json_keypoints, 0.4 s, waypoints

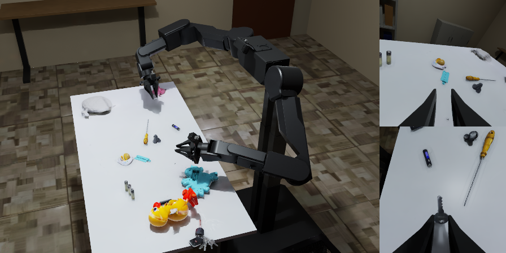R 406 -324 111, -10 60 -80, 100 7 -7, 18. L 440 165 141, 78 -60 -18, -52 -78 36, 19. Camera 857 1492 1202, -27 -78 -56, -94 33 0
{"right": {"points": [418.1, -395.7, 206.3, 387.5, -325.3, 112.1, 425.3, -322.7, 109.5]}, "left": {"points": [346.5, 237.6, 162.4, 429.7, 150.2, 147.9, 449.9, 180.3, 134.0]}}

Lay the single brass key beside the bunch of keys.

{"right": {"points": [436.8, -270.6, 201.2, 410.0, -164.6, 148.9, 443.9, -163.8, 144.2]}, "left": {"points": [392.9, 235.6, 184.8, 429.4, 119.6, 181.5, 463.0, 137.5, 168.6]}}
